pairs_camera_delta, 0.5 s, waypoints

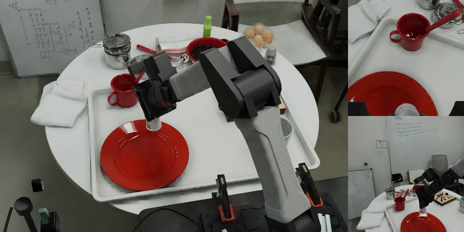R -59 -2 1121, -38 9 92, 83 -41 38, 35. Camera 947, 0 -69 -73

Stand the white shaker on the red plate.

position x=-25 y=+39 z=-28 rotation rx=+2.8 ry=-5.0 rz=-2.1 grip=-11
